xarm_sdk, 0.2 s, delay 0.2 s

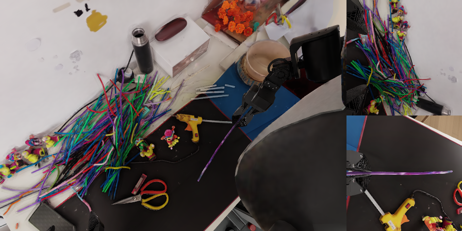R 139 -106 65, -8 51 -86, 99 17 0, 3. L 264 446 223, 73 -31 -61, -39 -92 -1, 92. Camera 159 195 754, 23 -21 -95, -68 -73 0
right.set_servo_cartesian([138.9, -106.2, 65.4, 179.8, -31.2, 99.8])
right.set_gripper_position(29)
left.set_servo_cartesian([263.9, 446.5, 223.1, -179.1, -52.7, -23.8])
left.set_gripper_position(850)

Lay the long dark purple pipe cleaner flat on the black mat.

right.set_servo_cartesian([111.0, -57.4, 22.6, 179.7, -31.9, 100.2])
right.set_gripper_position(4)
